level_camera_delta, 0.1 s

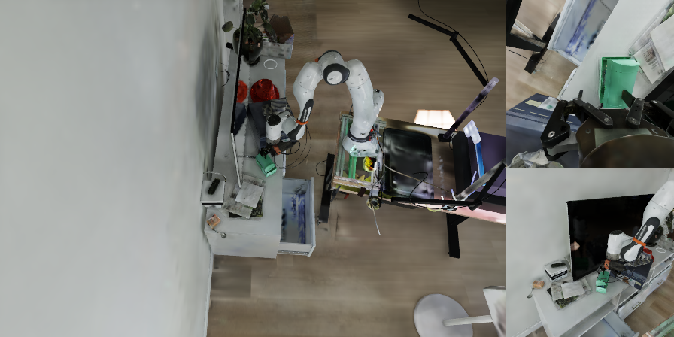R 114 1711 1093, 0 100 0, -87 0 -49, 88. Camera 2320, 0 87 50, 100 0 0

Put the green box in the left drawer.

R518516511500500500499
